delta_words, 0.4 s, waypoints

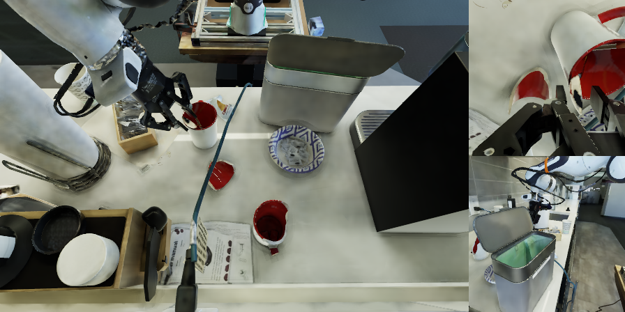R -115 415 309, 42 91 -1, 52 -23 82, 33. Camera 557, 0 89 46, 100 0 0

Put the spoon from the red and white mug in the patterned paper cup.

R down 1 tipaway 0 close 33
